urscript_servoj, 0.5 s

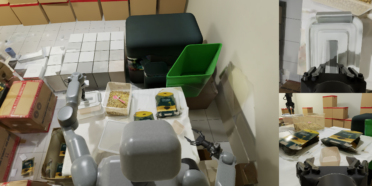R joints 83 -59 -117 83 28 14 -69, 337 -385 91, 71 64 -30, 67 -74 0, 88. L joints -19 -62 62 -23 4 4 74, 665 441 144, 6 10 -99, -98 -16 -7, 31. Camera -81 -16 1346, 54 -1 -84, -5 -100 -2
servoj([1.4520, -1.0289, -2.0355, 1.4429, 0.4818, 0.2524, -1.2112]) # right
rq_move(4) # right
servoj([-0.3383, -1.0772, 1.0844, -0.4024, 0.0749, 0.0756, 1.2942]) # left
rq_move(167) # left

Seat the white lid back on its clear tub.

rq_move(2) # right
servoj([-0.3330, -1.0806, 1.0841, -0.3985, 0.0743, 0.0757, 1.2890]) # left
rq_move(142) # left
